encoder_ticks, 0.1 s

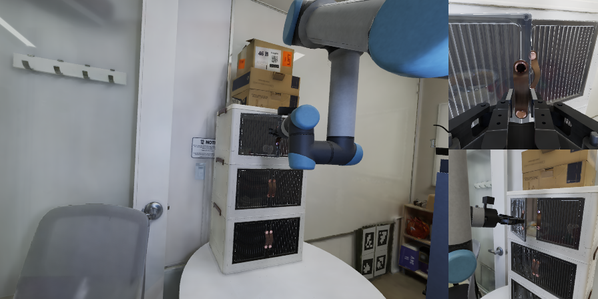R joints -195 -33 124 -262 -98 1, 613 -58 684, 91 -38 -15, -39 -92 0, 20. Camera -68 461 628, 94 -35 -3, -35 -94 6
-169,1671,3456,-938,936,2060,20

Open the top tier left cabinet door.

-156,1669,3462,-942,913,2064,0
